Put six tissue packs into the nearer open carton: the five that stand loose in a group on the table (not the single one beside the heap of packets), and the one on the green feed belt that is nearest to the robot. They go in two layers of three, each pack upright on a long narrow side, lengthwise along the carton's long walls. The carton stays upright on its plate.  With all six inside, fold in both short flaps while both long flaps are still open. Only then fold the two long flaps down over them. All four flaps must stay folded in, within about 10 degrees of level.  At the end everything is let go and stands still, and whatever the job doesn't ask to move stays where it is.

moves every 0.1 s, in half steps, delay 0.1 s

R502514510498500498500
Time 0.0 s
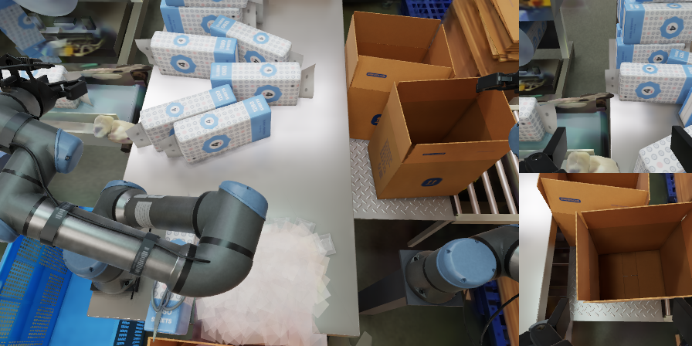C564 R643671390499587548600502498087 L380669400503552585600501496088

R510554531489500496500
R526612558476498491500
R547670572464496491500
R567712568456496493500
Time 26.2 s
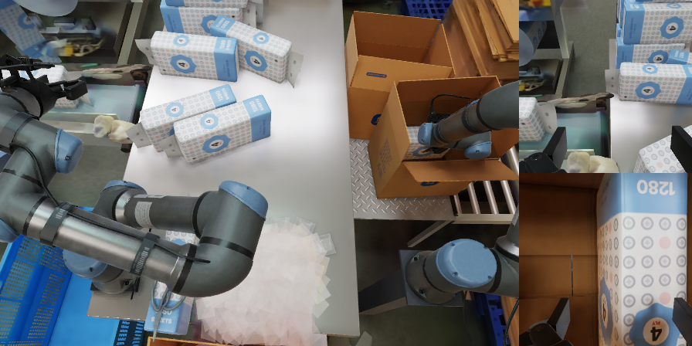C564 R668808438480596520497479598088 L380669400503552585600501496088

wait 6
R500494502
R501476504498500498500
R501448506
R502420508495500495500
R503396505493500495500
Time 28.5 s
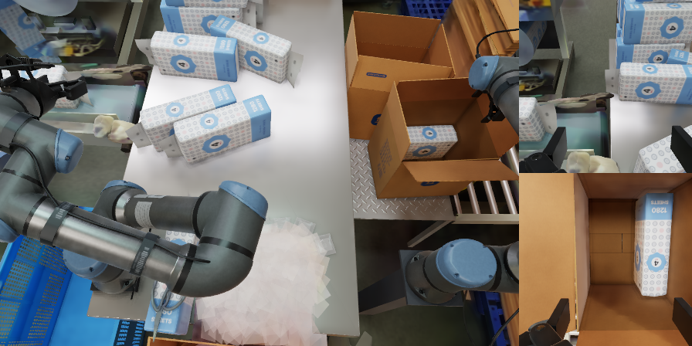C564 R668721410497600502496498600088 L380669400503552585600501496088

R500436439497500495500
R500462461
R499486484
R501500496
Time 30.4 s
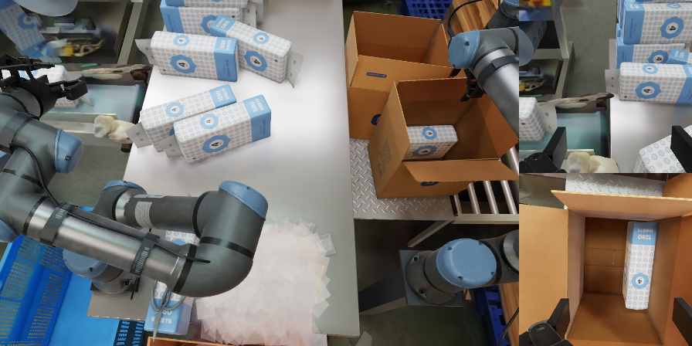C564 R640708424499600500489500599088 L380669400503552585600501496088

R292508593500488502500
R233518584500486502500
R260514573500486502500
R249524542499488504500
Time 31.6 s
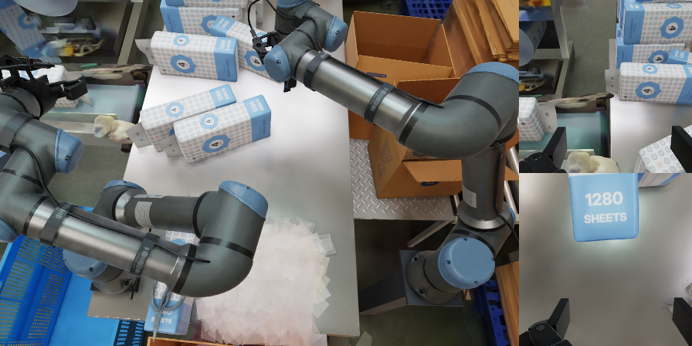C564 R510722437496600499466500594088 L380669400503552585600501496088

R375530437
R445512472
R487502495
hold
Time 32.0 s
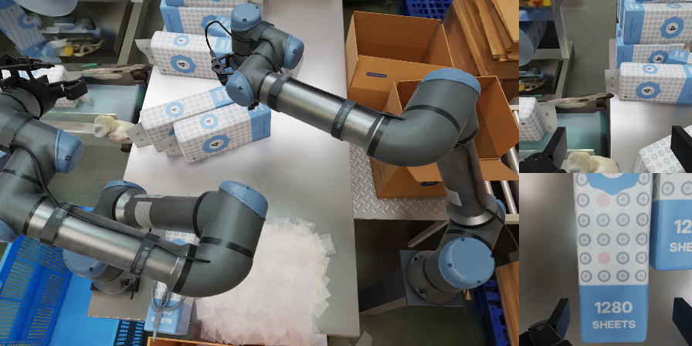C564 R488727427496600498463500593088 L380669400503552585600501496088

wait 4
R502512498
R503524495
R505534493
R505528493
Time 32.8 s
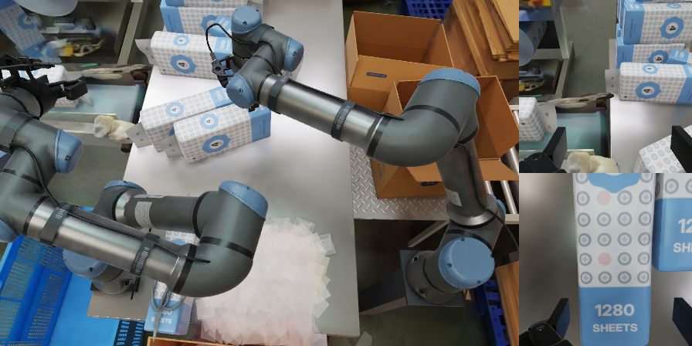C564 R489730426496600498463500593088 L380669400503552585600501496088

R503526495
R502526498
R500528500
R500530500
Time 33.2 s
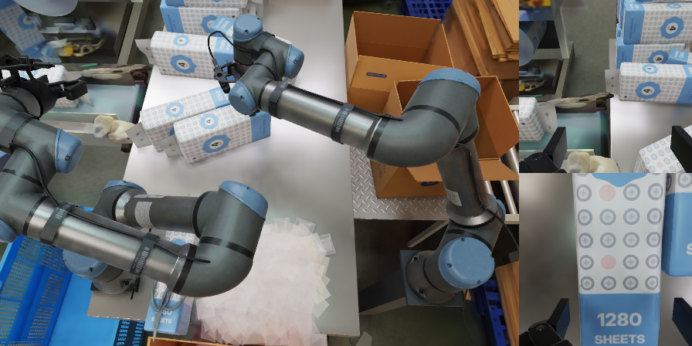C564 R489735426496600498463500593088 L380669400503552585600501496088

R500532500
R500534500
R500536500
R500532500
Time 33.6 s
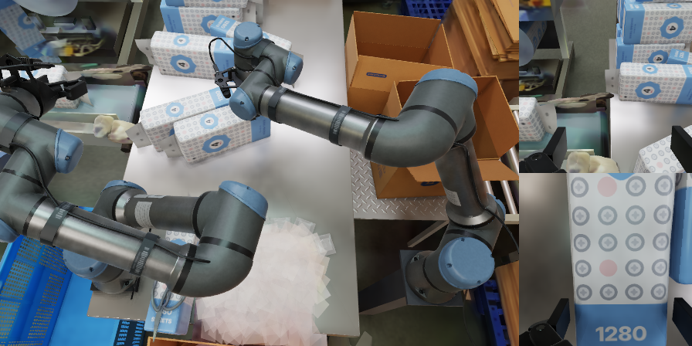C564 R489741426496600498463500593088 L380669400503552585600501496088

R500524500
R502516500
R502508500
R502504500
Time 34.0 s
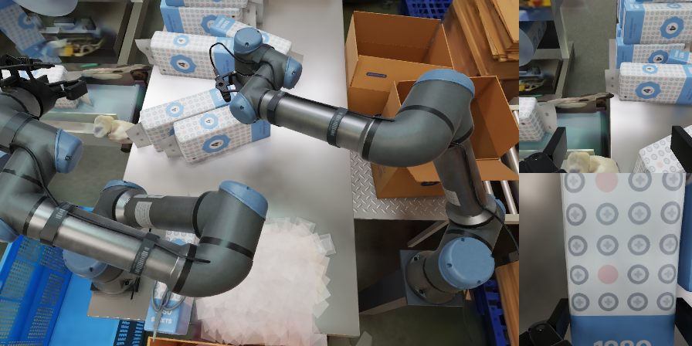C564 R489745426496600498463500593088 L380669400503552585600501496088

R500500500500498502460
R500502500500498502460
R500500500500498500460
R500500498500500500460
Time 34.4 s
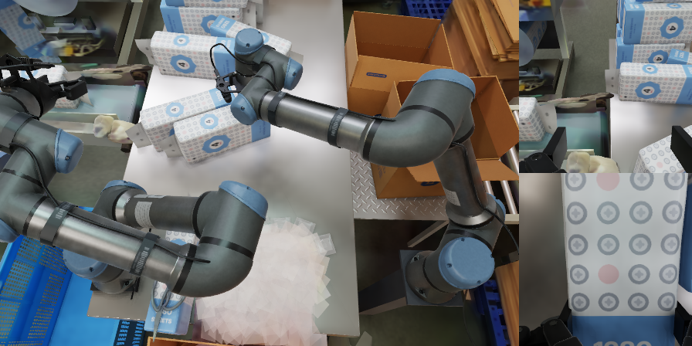C564 R489745426495600498462500593075 L380669400503552585600501496088

R500500500500500498460
R500502498500500500460
R500500498500500500460
hold
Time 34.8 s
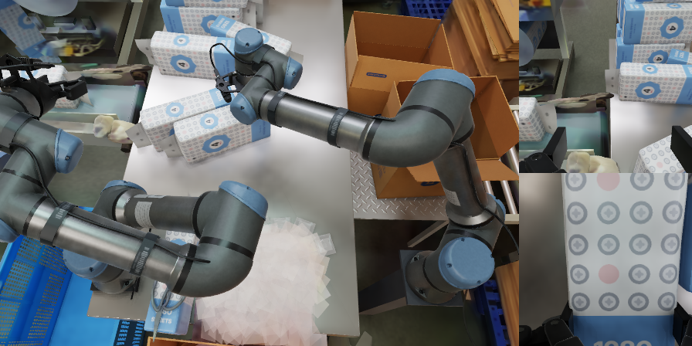C564 R489745426495600498462500593074 L380669400503552585600501496088

hold
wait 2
R508500490
R514500481
R518500476
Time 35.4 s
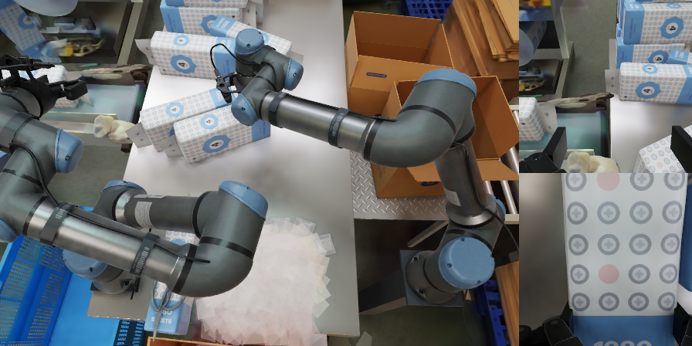C564 R490745425495600499462499593074 L380669400503552585600501496088

R518500476
R519500474
R518498476
R509498486
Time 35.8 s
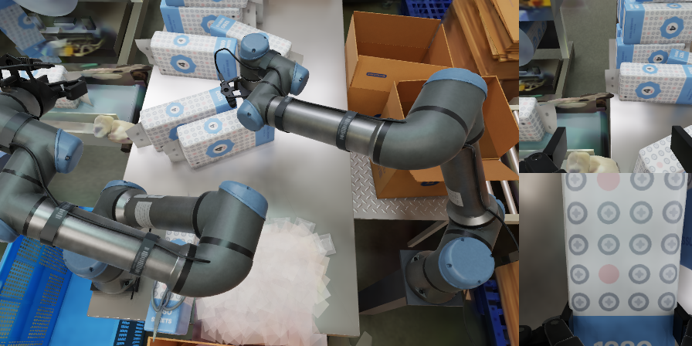C564 R493745421495600499462499593074 L380669400503552585600501496088

R503498495
R500500498498500498514
R500500498498500498514
R500500500500500500514
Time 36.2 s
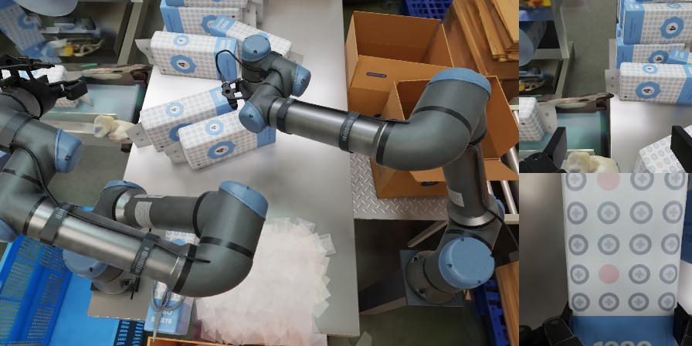C564 R494745420495600498462500593076 L380669400503552585600501496088

R500498502500500500509
hold
R498496500
hold
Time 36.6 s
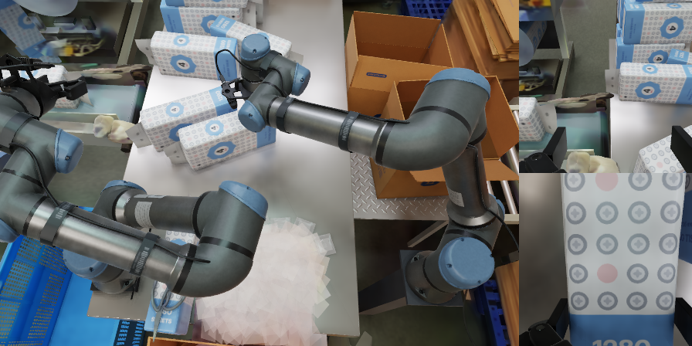C564 R494745420496600498462501593088 L380669400503552585600501496088

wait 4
R489500496500500502500
R478498490499500504500
R467498488499500506500
R469496488499500506500
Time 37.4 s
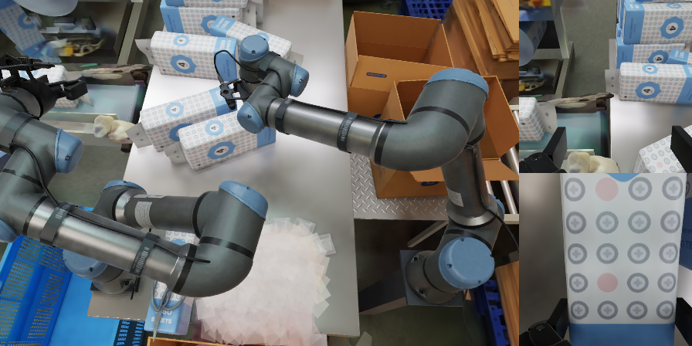C564 R491745419494600497462500593088 L380669400503552585600501496088

R469498490499500506500
R469496488497500505500
R467498488497500505500
R471498487497500505500
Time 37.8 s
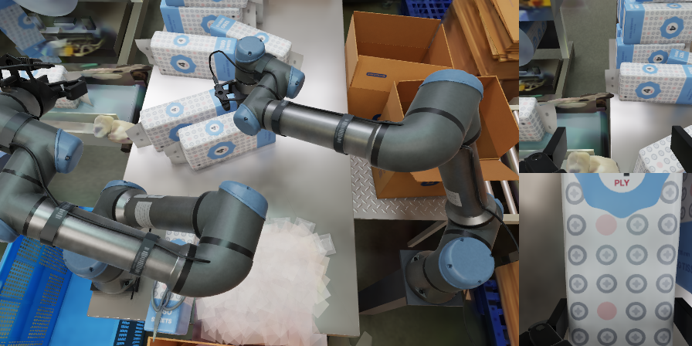C564 R486745417491599496462500593088 L380669400503552585600501496088

R471498487499500506500
R467496488499500506500
R465496487499500506500
R469498488
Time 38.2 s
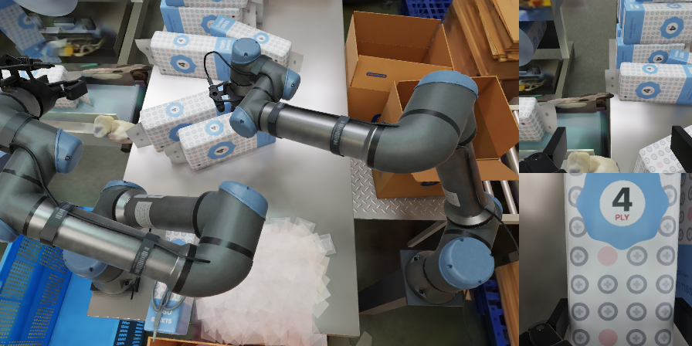C564 R481745414487599495462500593088 L380669400503552585600501496088

R471498487499500504500
R473498489497500505500
R474498491497500507500
R476498493
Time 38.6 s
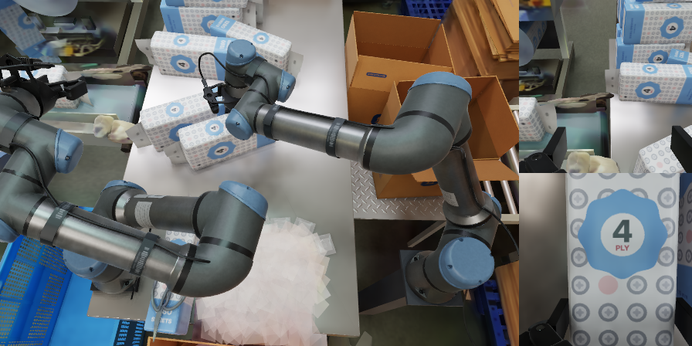C564 R476744412485599493462501593088 L380669400503552585600501496088

R478498492
R484498493498500502500
R491498496
R496498499
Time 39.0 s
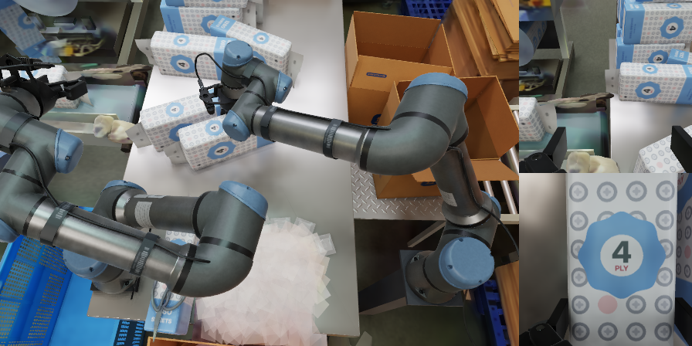C564 R473744411483598492462501593088 L380669400503552585600501496088

R498498502502500500460
R500498500502500500460
R500500500502500500460
R500500500500500500460
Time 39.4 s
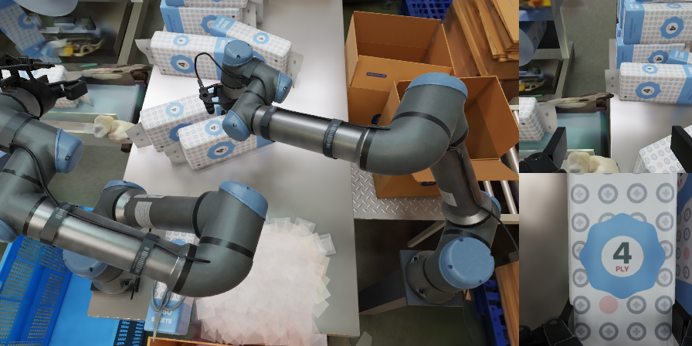C564 R472744411483598493462500593075 L380669400503552585600501496088

R500500500500500500460
R500500500500500500460
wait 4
R500490500
R500478500
R500472500
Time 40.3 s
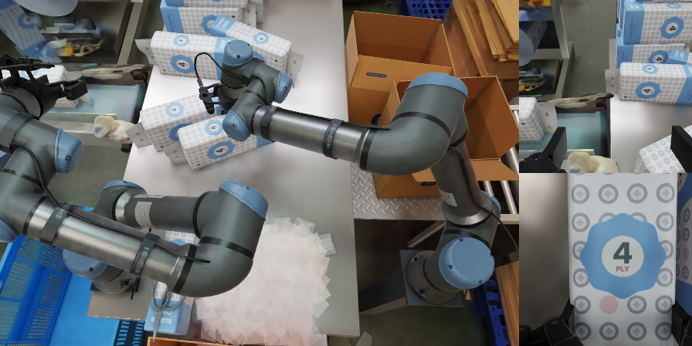C564 R473744411483598493462500593074 L380669400503552585600501496088

R498464500
R498462500
R498464500
R498476500
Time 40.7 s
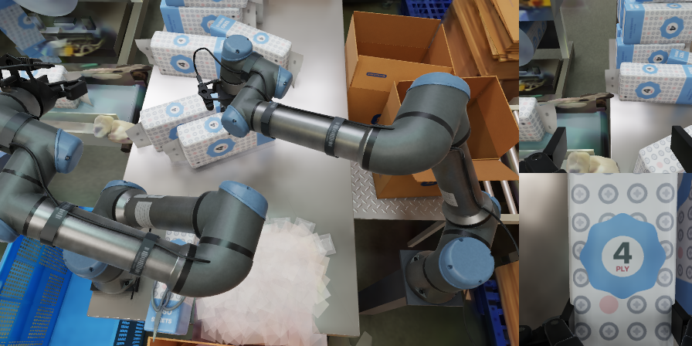C564 R473739411483598493462501593074 L380669400503552585600501496088

R498488500
R498492500
R498492500
R500492500
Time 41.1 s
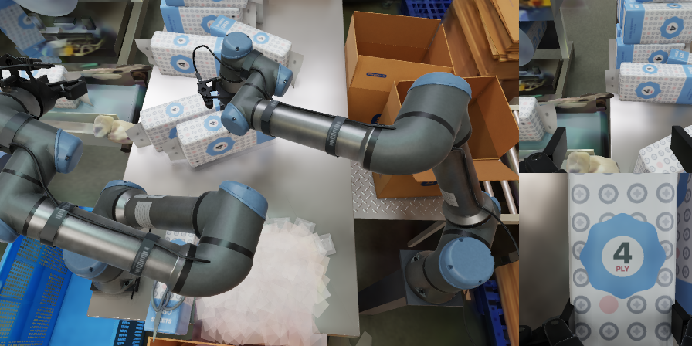C564 R472737411483598493462500593074 L380669400503552585600501496088

R500494500
hold
hold
hold
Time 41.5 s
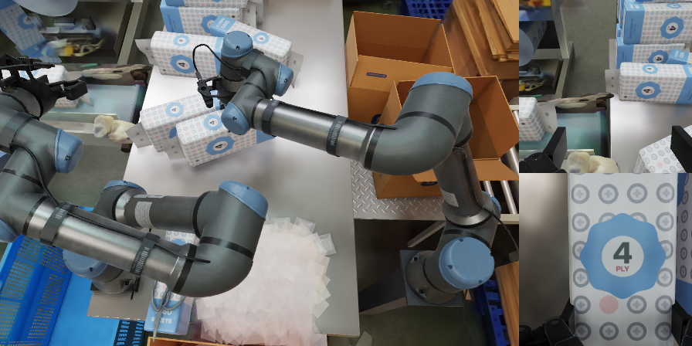C564 R472737411483598493462500593074 L380669400503552585600501496088

R532486516498502500490
R619448554498506498490
R741398590493512495490
R695418567495510495490
R750402554493512495490
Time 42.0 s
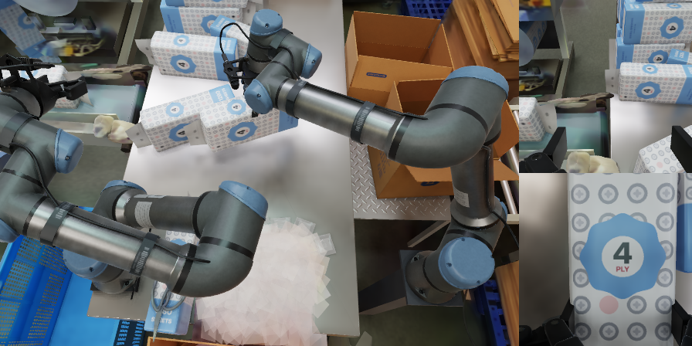C564 R498725421484598492467503594074 L380669400503552585600501496088

R811392527491514498490
R780404525491514498490
R762416482492514500490
R761426450490514500490
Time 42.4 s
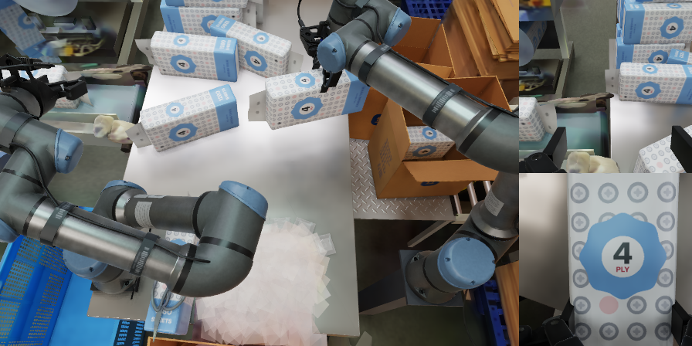C564 R545708427484598488474507596074 L380669400503552585600501496088

R731436454492512502490
R659458448495508503490
R600478458496506501490
R589482464496506501490
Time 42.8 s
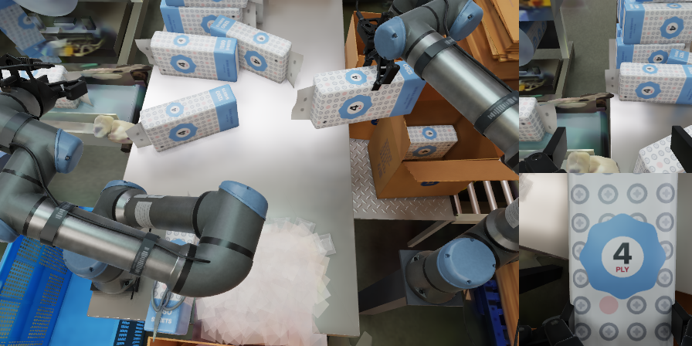C564 R582697418483597485481511597074 L380669400503552585600501496088

R518496490
hold
R500504500
R500504500
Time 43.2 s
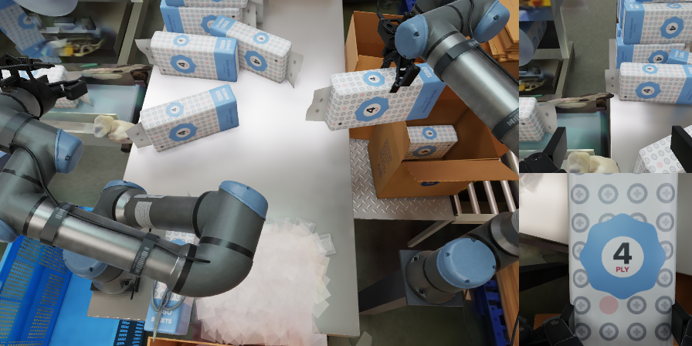C564 R589696416482597485482512598074 L380669400503552585600501496088

hold
hold
R520502506500502498490
R576502523497504496490
R653504543497508496490
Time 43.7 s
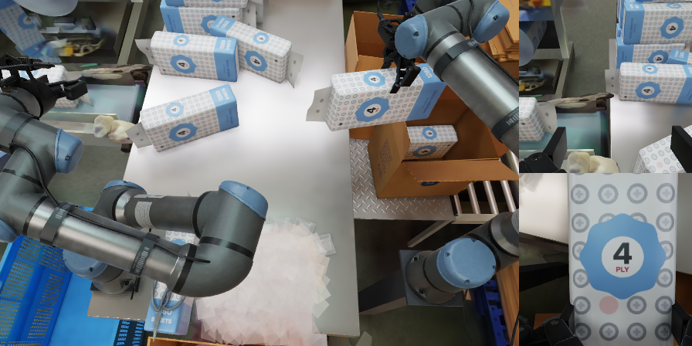C564 R591696416482597484483513598074 L380669400503552585600501496088

R722502549495512497490
R764504535493514497490
R775504510491514498490
R758504485492512500490
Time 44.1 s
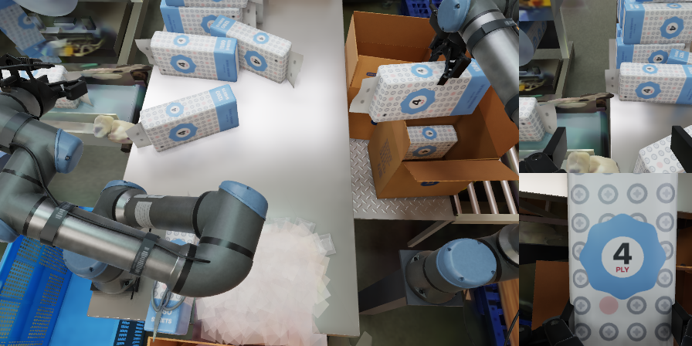C564 R631697423483597482490517598074 L380669400503552585600501496088

R712502470492510502490
R639500472496508501490
R562500485
R516498497
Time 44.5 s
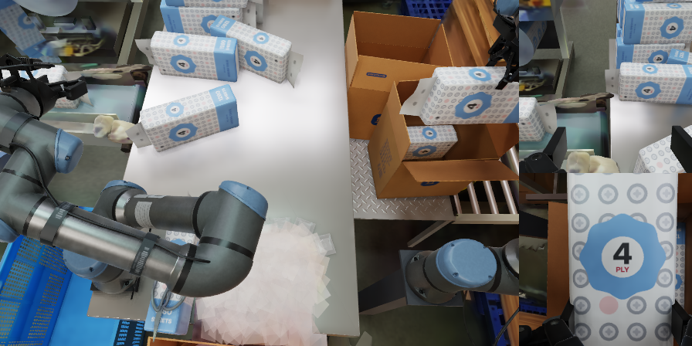C564 R666698419481596479496521598074 L380669400503552585600501496088

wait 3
R501510504
R502544512
R504596520
R505644524
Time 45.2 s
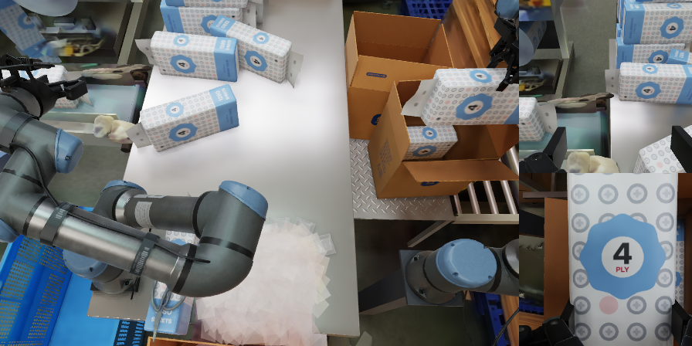C564 R667702420481596479497520598074 L380669400503552585600501496088

R506678517
R505696505
R504704487
R501696473
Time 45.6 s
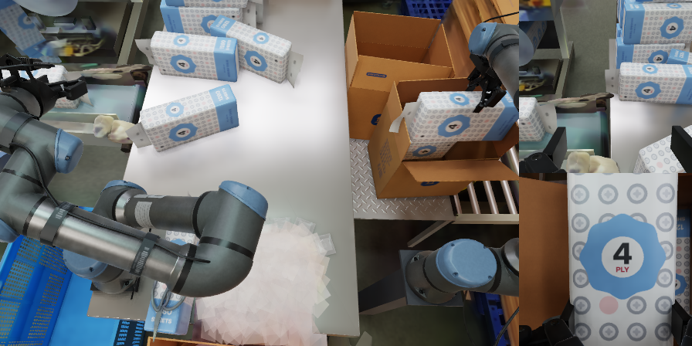C564 R668734422481596479497520598074 L380669400503552585600501496088

R498678460
R497650454
R498614458
R498570470
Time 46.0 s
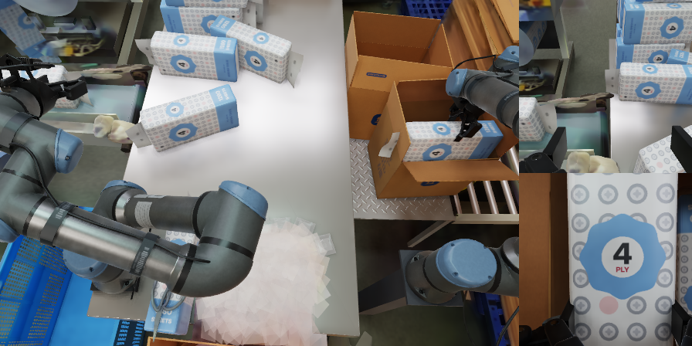C564 R667765415481596479497520598074 L380669400503552585600501496088

R499530486
R501508496
hold
hold
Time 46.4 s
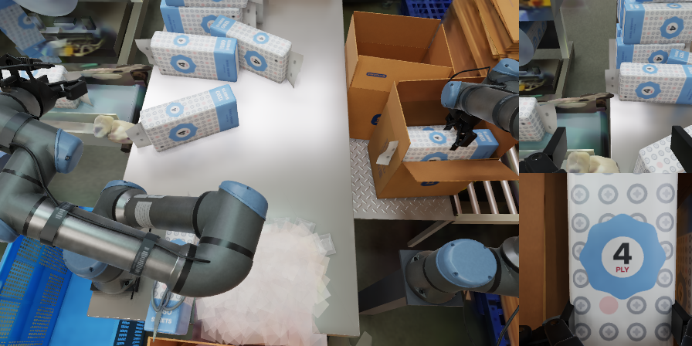C564 R667771413481596479497521598074 L380669400503552585600501496088

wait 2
R500512500
R500524500
R500534498
R499532496
R499532496
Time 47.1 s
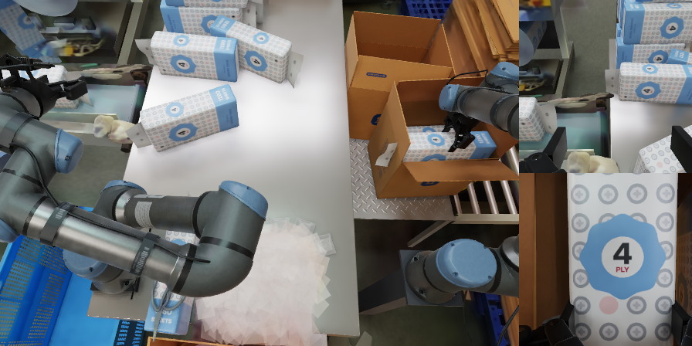C564 R667775413482596479497520598074 L380669400503552585600501496088

R501532496
R501534496
R501532496
R499532496
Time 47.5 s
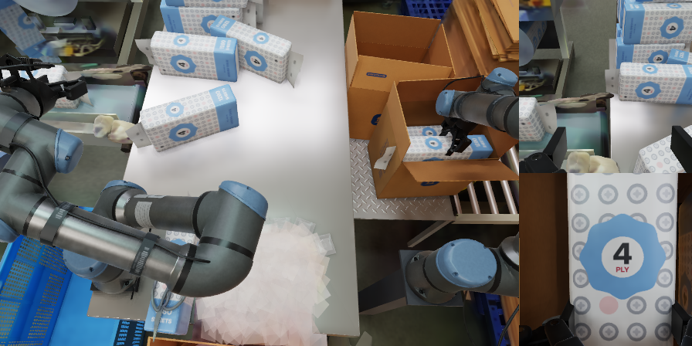C564 R667781413482596479497520598074 L380669400503552585600501496088

R499532496
R499534496
R499532496
R501532496
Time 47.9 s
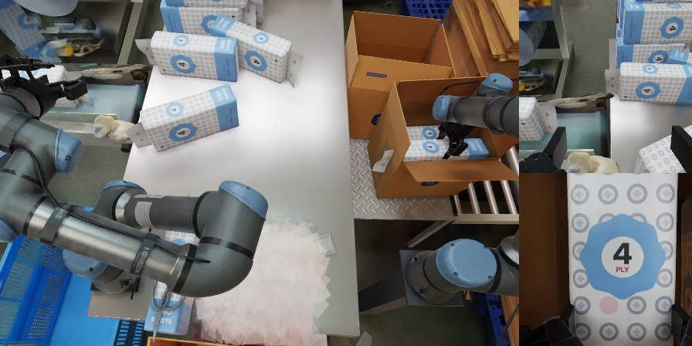C564 R667787412482596479497520598074 L380669400503552585600501496088

R501532496
R501534496
R499532496
R499532496
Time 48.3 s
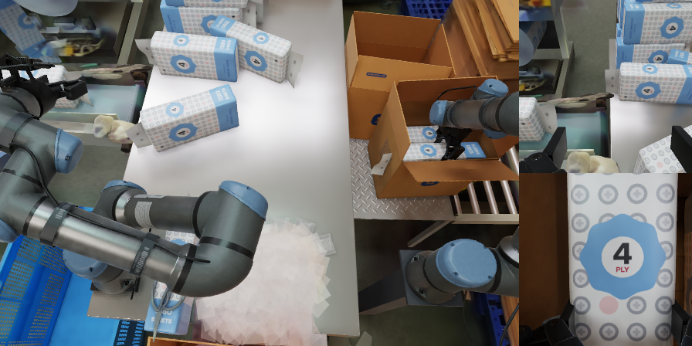C564 R667792412482596479497520598074 L380669400503552585600501496088

R499532496
R499534496
R499532496
R501532496
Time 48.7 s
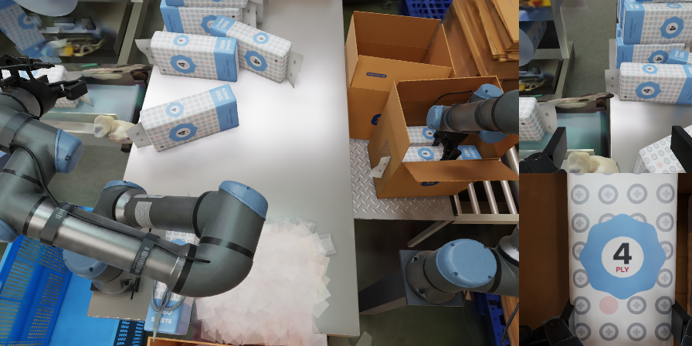C564 R667798412482596479497520598074 L380669400503552585600501496088

R501532496
R501534496
R499532496
R499532496
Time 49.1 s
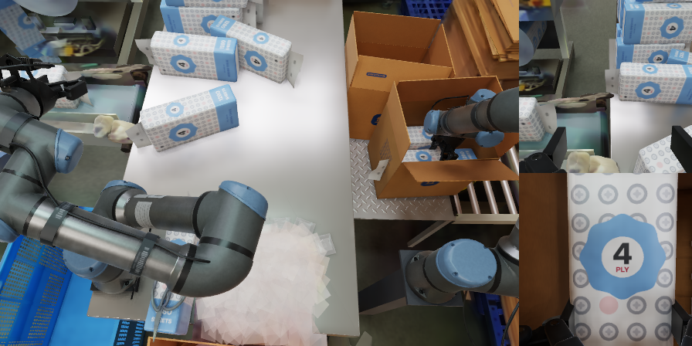C564 R668804411482596479497520598074 L380669400503552585600501496088

R499532496
R499534494
R501532494
R501532494
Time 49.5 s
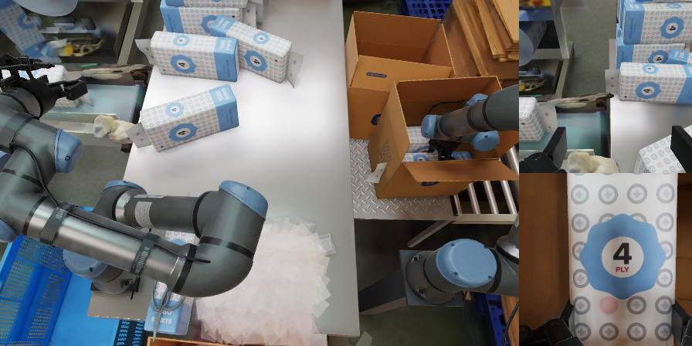C564 R668810411482596479497520598074 L380669400503552585600501496088

R501532496
R499534496
R499532496
R500526498
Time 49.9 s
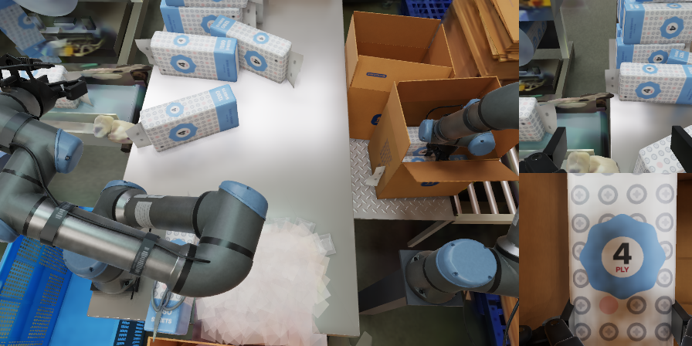C564 R668815410482596479497520598074 L380669400503552585600501496088

R500520498
R500516500
R500516500
R500510500
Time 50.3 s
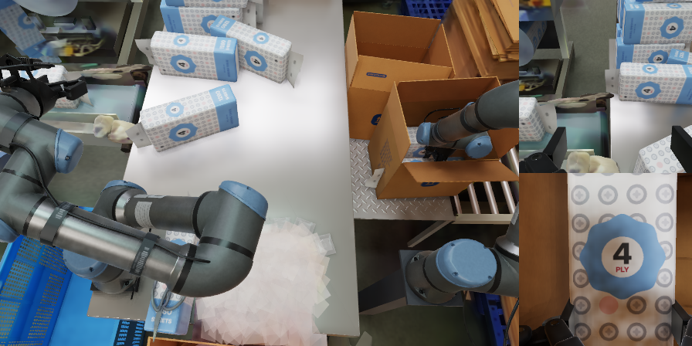C564 R668819410482596479497521598074 L380669400503552585600501496088

R500506498
R499504496498500500514
R499504496498500500514
R499504496498500500514
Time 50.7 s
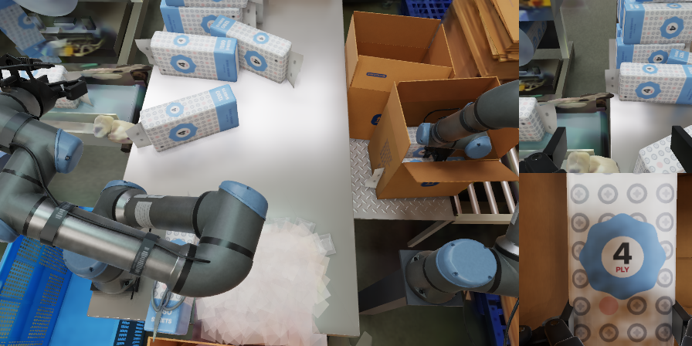C564 R668820411481596479497520598077 L380669400503552585600501496088

R501504496500500500509
hold
hold
hold
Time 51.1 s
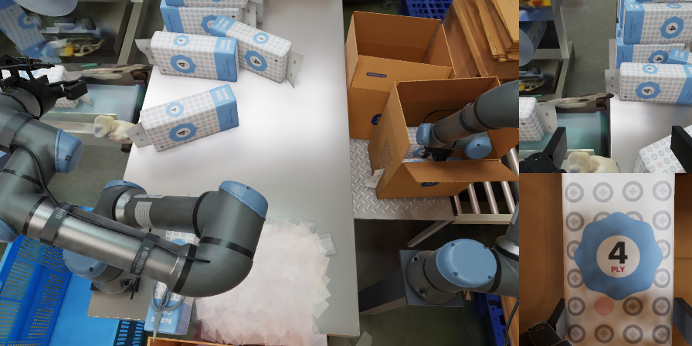C564 R668820410481596479497520598088 L380669400503552585600501496088

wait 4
R500488502
R503476505
R505470507
R506468511
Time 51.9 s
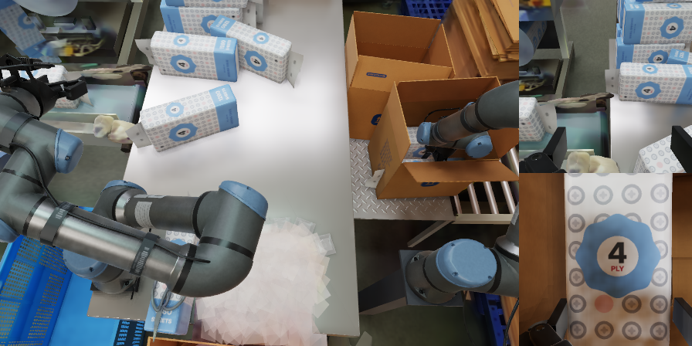C564 R668818410481596479497521598088 L380669400503552585600501496088

R507468513
R505468513
R504472518
R502472520
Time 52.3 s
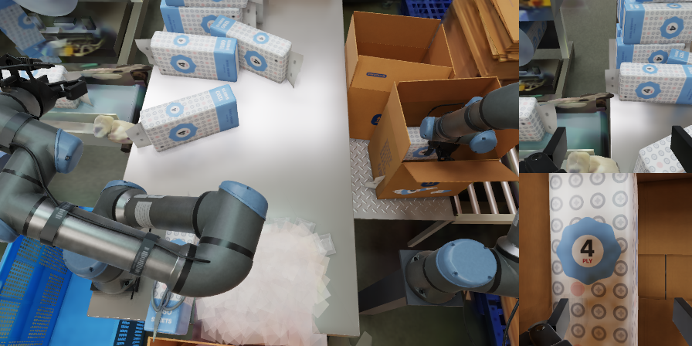C564 R669813412481596479497521598088 L380669400503552585600501496088

R501474524
R499482515
R500492508
R501496504
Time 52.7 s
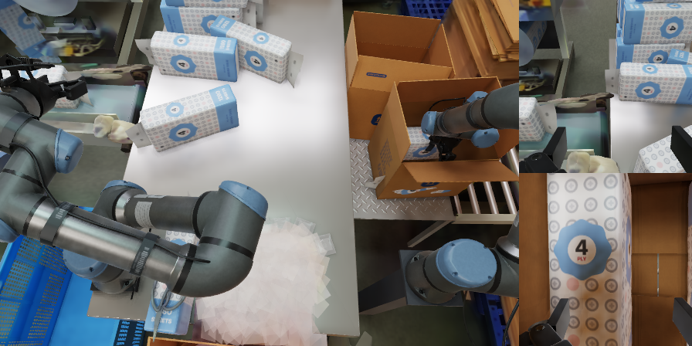C564 R669810414481596479497521598088 L380669400503552585600501496088

R501496504
R501496504
R501498504
R500498502
hold
R500478510
R503424534503498495500
R505344564508498490500
R504266579515496485500
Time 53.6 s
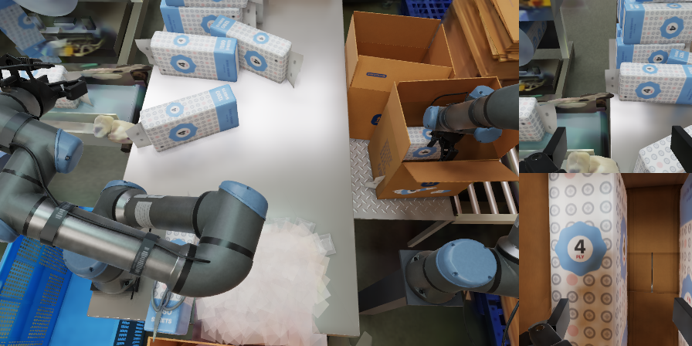C564 R669801418483596480497520598088 L380669400503552585600501496088

R501210567519498484500
R499300535512498489500
R496290513512500489500
R492270489514498489500
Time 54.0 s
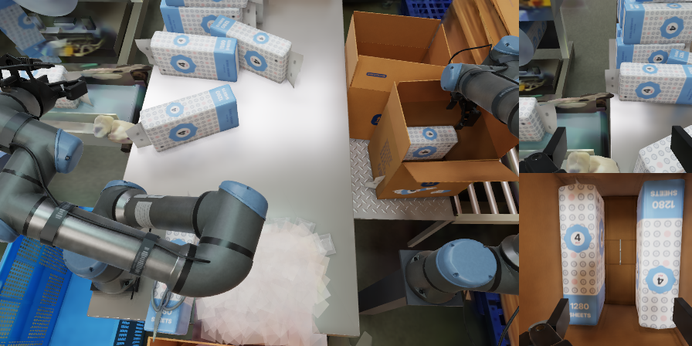C564 R670759429491599489497511599088 L380669400503552585600501496088

R492296491514500489500
R492328471511500492500
R494352462509500492500
R494348460511498494500
